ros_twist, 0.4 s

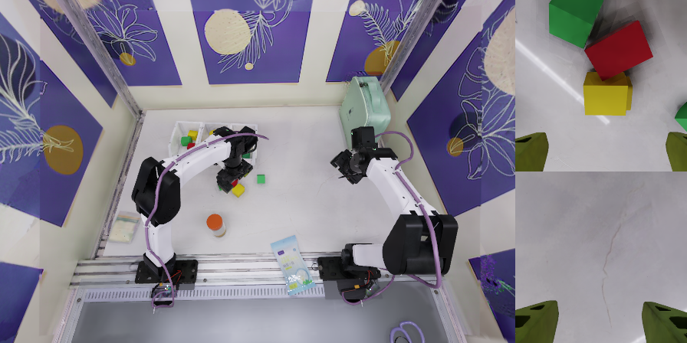R 317 -314 124, 41 -1 -91, -66 -69 -29, 50. L 296 73 88, -1 1 -100, 73 -68 -2, 71. Camera -112 -8 853, 51 0 -86, -2 -100 -1

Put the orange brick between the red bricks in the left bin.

right_twist: {linear: {x: 0.000, y: 0.000, z: 0.000}, angular: {x: 0.00, y: 0.00, z: 0.00}}
right_gripper: {position: 0.050}
left_twist: {linear: {x: 0.007, y: -0.007, z: -0.102}, angular: {x: -0.03, y: -0.03, z: -0.01}}
left_gripper: {position: 0.072}
